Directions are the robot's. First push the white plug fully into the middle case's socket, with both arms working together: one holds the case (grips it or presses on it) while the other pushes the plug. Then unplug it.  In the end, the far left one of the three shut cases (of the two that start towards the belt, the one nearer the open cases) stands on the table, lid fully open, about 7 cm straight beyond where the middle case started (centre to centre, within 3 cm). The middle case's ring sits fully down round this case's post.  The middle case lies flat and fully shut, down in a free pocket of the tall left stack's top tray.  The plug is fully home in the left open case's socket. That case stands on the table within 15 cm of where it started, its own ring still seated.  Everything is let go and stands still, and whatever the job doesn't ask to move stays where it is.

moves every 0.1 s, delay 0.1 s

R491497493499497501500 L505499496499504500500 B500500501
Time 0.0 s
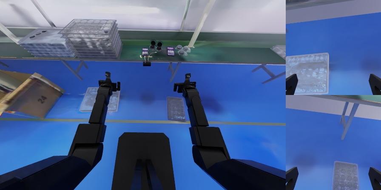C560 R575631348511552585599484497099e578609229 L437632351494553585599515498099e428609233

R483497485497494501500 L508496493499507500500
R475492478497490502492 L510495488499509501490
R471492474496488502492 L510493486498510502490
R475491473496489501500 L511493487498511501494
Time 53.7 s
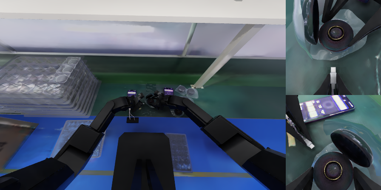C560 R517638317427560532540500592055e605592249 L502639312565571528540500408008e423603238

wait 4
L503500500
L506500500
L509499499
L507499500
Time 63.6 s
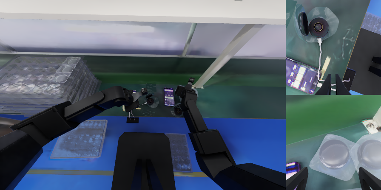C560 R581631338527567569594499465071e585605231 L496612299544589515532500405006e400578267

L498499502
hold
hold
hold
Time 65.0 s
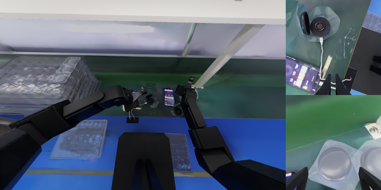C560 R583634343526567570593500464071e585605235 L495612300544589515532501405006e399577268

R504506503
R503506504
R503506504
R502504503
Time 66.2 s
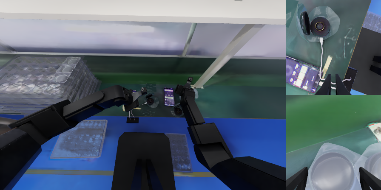C560 R585638346527567569593500464071e585604238 L495612300544589515532501405006e399577268

hold
R500500500500500500472
R500500500500500500472
R500500500500500500484
R500500500500500500488
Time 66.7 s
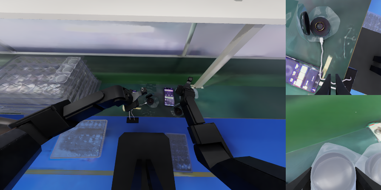C560 R584638346527567569593500464056e585604238 L495612300544589515532501405006e399577268

R501500500500500500488
R500500500500500500488
R500496499500498500490
R499493499
R499487499501496499490
R497481499501493499490
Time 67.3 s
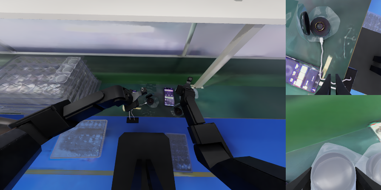C560 R583638346524568569594501466056e586604238 L495612300544589515532501405006e399577268

R493480500501490498490
R491482501502488497490
R479489502501484498490
R473493503501482498490
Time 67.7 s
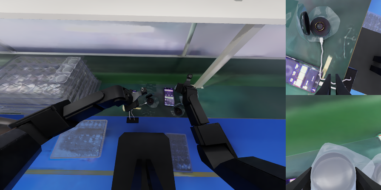C560 R577632348513567573598501482056e589603238 L495612300544589515532501405006e399577268

R473496502500481498490
R474498502500481498490
R475495504501481498490
R475495505501482498490
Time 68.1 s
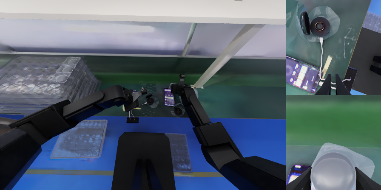C560 R563632349492567573600502509056e593601240 L495612300544589515532501405006e399577268

R476498504501482497490
R476501503500482497490
R477502502500482497490
R477501503500482498490
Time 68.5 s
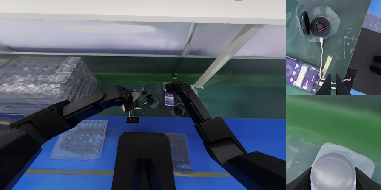C560 R550631351473566570594502535056e596598246 L495612300544589515532501405006e399577268

R477502503500482498490
R478503504500482497490
R478503503499482497490
R478503503500483497490
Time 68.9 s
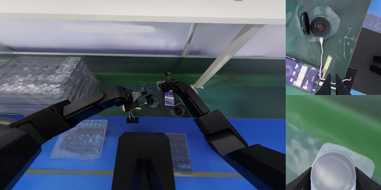C560 R537630352455566560581502559056e597595255 L495612300544589515532501405006e399577268

R477503503500483497490
R477505502499483497490
R485504502499490498490
R488505502499491499490
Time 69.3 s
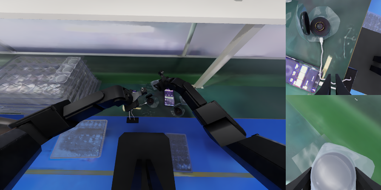C560 R529630354445567550567499574056e596591264 L495612300544589515532501405006e399577268

R482506498499489500490
R481506500499489499490
R487502501500493499490
R493506500500496499490
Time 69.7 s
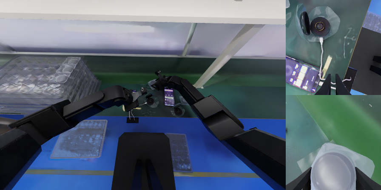C560 R523631355439567543557500582056e595588270 L495612300544589515532501405006e399577268

R496511498500497499490
R496512497499497498490
R496510498500498498490
R496507500501498499490
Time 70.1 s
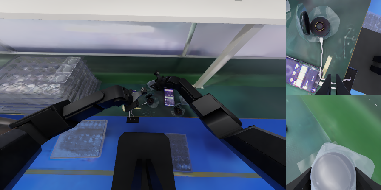C560 R522634354437566541555501584056e594588272 L495612300544589515532501405006e399577268

R497508498
R499509498
R499508498
R499506498
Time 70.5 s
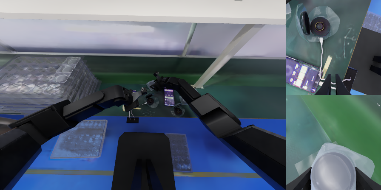C560 R522636354437566541555501584056e593587272 L495612300544589515532501405006e399577268

R498504498
R498502498
R498502498
R498502498
R498502498
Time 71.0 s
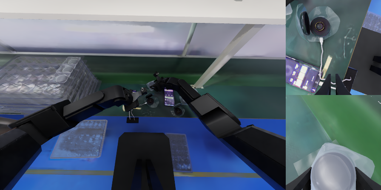C560 R522637354437567541554500584056e593588272 L495612300544589515532501405006e399577268

R498501499
hold
hold
hold
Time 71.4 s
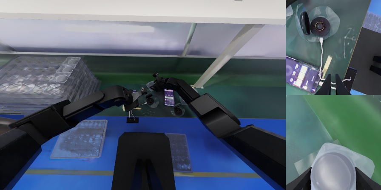C560 R521637354437567540554500584056e593588273 L495612300544589515532501405006e399577268

hold
R500502500
R500504500
R500505500
R500505499
R500503500499499500518
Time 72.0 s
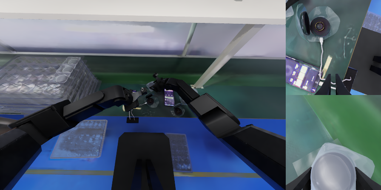C560 R521638354437567540554499584056e592587273 L495612300544589515532501405006e399577268

R500502500499499500518
R500502500500500499515
hold
R499501498
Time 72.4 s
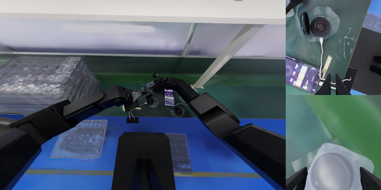C560 R521639354437567539553499585073e592587273 L495612300544589515532501405006e399577268

R500501498
hold
R501501498501500503500
R503499498502500505500
R506499498503500506500
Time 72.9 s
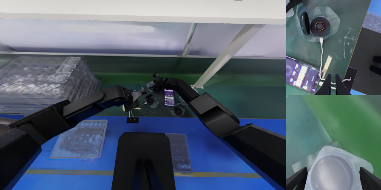C560 R520637355434563541552499585073e592587273 L495612300544589515532501405006e399577268

R507499497504500507500
R510504496502501503500
R514507497500501501500
R514505499
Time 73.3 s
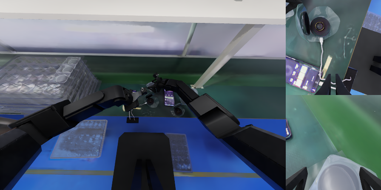C560 R517635354428554543551500586073e592588272 L495612300544589515532501405006e399577268

R515506500
R514506500
R514505500
R511504500
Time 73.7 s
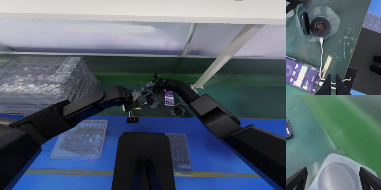C560 R519636354428555543551500586073e593588272 L495612300544589515532501405006e399577268

R506503500
R501502499
hold
hold
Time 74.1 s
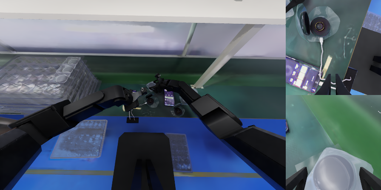C560 R521637354429556543552500586073e594587272 L495612300544589515532501405006e399577268

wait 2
R500497501
R500494502
R499493502
R499494502
R499495502
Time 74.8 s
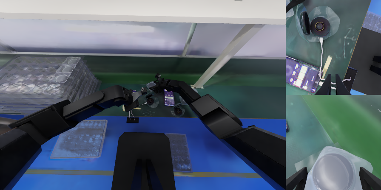C560 R521637354430557543552500585073e594587272 L495612300544589515532501405006e399577268

R499495502
R499495502
R499495502
R499495502
R499495501
R499496501
R500497501
hold
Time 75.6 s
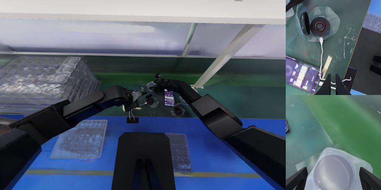C560 R521636354429556543552500585073e594587272 L495612300544589515532501405006e399577268

hold
R500500500500500500495
R500500500500500500495
R500500500500500500494
R500500500500500500494
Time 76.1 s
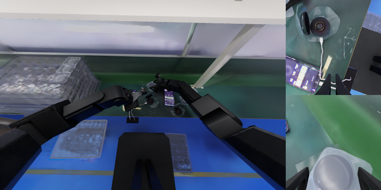C560 R521636354429556543552500585067e594587271 L495612300544589515532501405006e399577268

R500500500500500500494
R499500500500500500494
R500500500500500500494
R500500500500500500494
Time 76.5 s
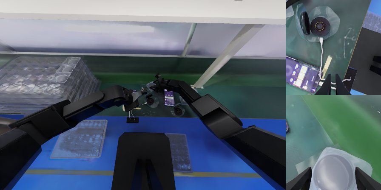C560 R521636354429556543552500585057e594587271 L495612300544589515532501405006e399577268

R500500500500500500494
R500500500500500500494
R500500500500500500495
R500500500500500500507
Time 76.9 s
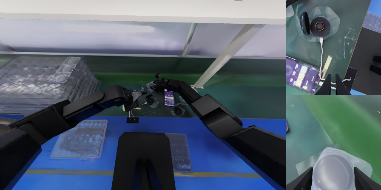C560 R521636354429556543552500585056e594587272 L495612300544589515532501405006e399577268

R498498500498500497500
R497496500497500494500
R495492501496500491500
R494489502494500489500
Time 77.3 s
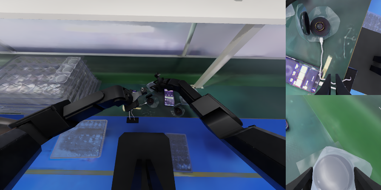C560 R522636353435565540552500585056e594587272 L495612300544589515532501405006e399577268

R492488503494499489500
R488488504494499490500
R484488503494499490500
R483487503495498490500
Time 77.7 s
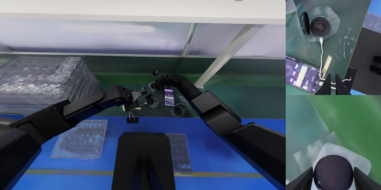C560 R525635354450581532554500584056e592585276 L495612300544589515532501405006e399577268

R482488503495497490500
R483490503494498489500
R483491504494498489500
R483493503493498489500
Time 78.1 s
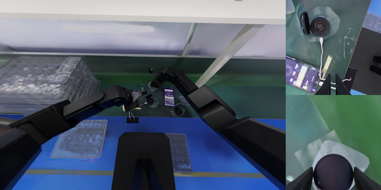C560 R523632355465591523553499585056e587583282 L495612300544589515532501405006e399577268

R486496502492499489500
R486497503493499489500
R486499502494499489500
R487500502494499490500
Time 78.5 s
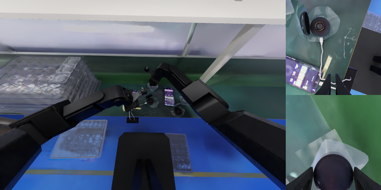C560 R521631355481597513553499585056e581579288 L495612300544589515532501405006e399577268

R488500502495499492500
R490501502496499493500
R492500501497499496500e491488513
R492500501498499497500e494488511
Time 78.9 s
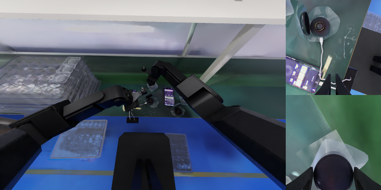C560 R520632355490599506553500585056e576576293 L495612300544589515532501405006e399577268

R496499502
R497499502
R497499501
R496499501
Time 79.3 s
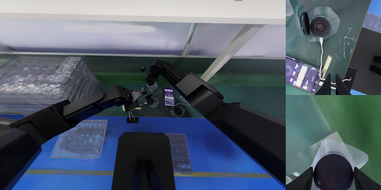C560 R519632356491599506552500585056e575574295 L495612300544589515532501405006e399577268

R496499501
R496499500
R495498500
R496498500
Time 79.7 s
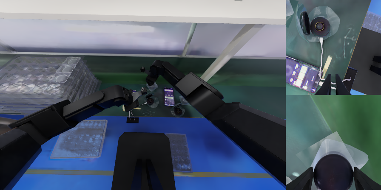C560 R519632356492600505552500585056e575574295 L495612300544589515532501405006e399577268

R498499500
hold
hold
hold
R500499500500500500531
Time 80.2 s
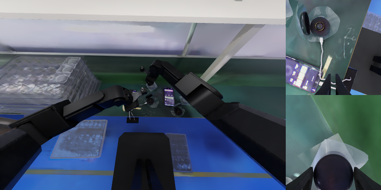C560 R518632356492599505552500586056e574574295 L495612300544589515532501405006e399577268

R500499500500500500531
R500500500501500500521
hold
hold
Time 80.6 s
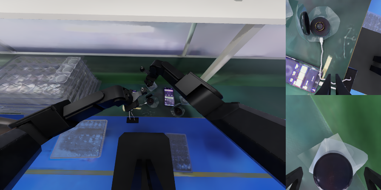C560 R519632356492600506552500585086e575574295 L495612300544589515532501405006e399577268

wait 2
R502501499502500504500
R502502498504500507500
R505503498507500512500
R512507496508501515500
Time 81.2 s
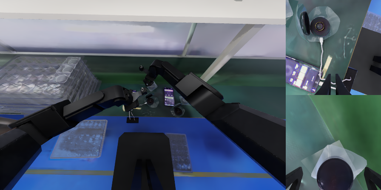C560 R515631357480597513550499587086e577576293 L495612300544589515532501405006e399577268

R516507496508502515500
R512504498509502516500
R507502498509501517500
R508503497509501516500
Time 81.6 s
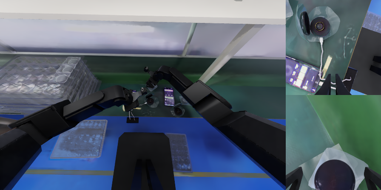C560 R516632356457587526551499586086e586581285 L495612300544589515532501405006e399577268

R511505498509501516500
R512505498508501516500
R513506498508502515500
R513507498508502515500
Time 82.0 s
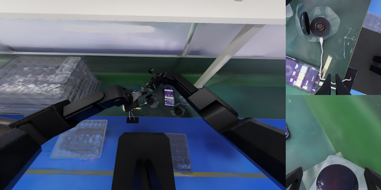C560 R516631356437568538551499586086e591584278 L495612300544589515532501405006e399577268

R513509497507502514500
R514510498506502512500
R515510499504502509500
R515510499503502507500
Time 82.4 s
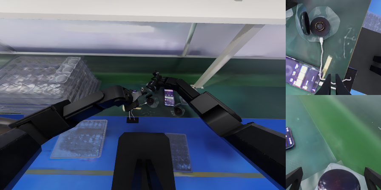C560 R515631356425549544550499587086e593586275 L495612300544589515532501405006e399577268

R513509499501502505500
R513510499499502502500
R512508500
R512507500
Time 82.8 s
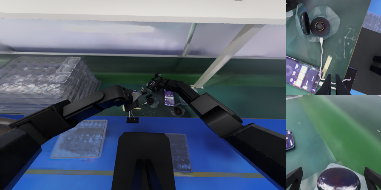C560 R516631356422543545550499587086e594586274 L495612300544589515532501405006e399577268

R511506500
R511506500
R509506500
R505504499
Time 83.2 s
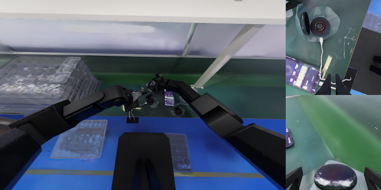C560 R518633356423544546551500586086e594586273 L495612300544589515532501405006e399577268

hold
hold
hold
R500499500501500500492
R500499500501500500492
